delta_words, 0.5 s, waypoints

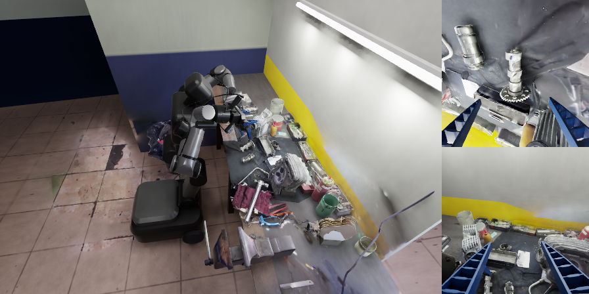R 159 674 922, 87 31 37, 39 0 -92, 75. L 167 964 1097, 32 92 -22, -39 33 86, 101. Camera 1060, 0 70 72, 100 0 0

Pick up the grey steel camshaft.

R right 0 tipaway 0 open 1 L right 9 down 21 near 4 tipaway 0 close 31
